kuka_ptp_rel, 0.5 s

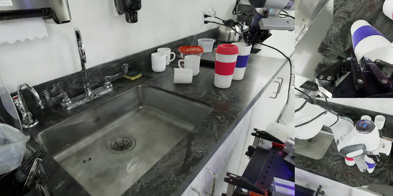R joints -3 -5 -48 -142 7 159 -11, 360 -419 145, 30 -21 -93, 72 69 8, 9. Camera 113 582 384, 59 -66 -46, -76 -65 -4

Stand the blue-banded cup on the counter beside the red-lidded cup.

PTP_REL {A1 0.12, A2 -0.13, A3 -0.11, A4 -0.35, A5 0.01, A6 0.59, A7 -0.06}
GRIP(26.3)
